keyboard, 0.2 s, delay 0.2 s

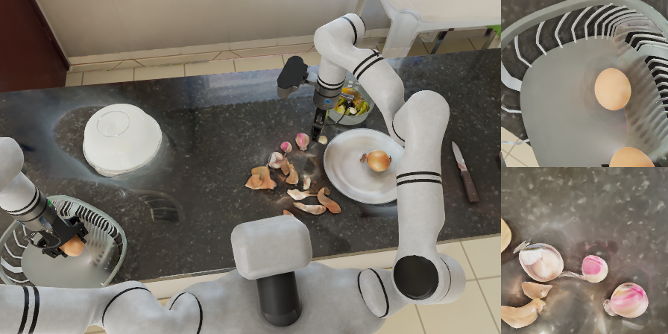R 168 824 592, 0 100 0, 39 0 92, 10. L -373 791 291, 0 100 -1, 72 0 69, 40. Camera 883, 0 85 52, 100 0 0

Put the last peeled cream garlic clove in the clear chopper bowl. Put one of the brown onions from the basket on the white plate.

R> r5 w1 x10 L> x40
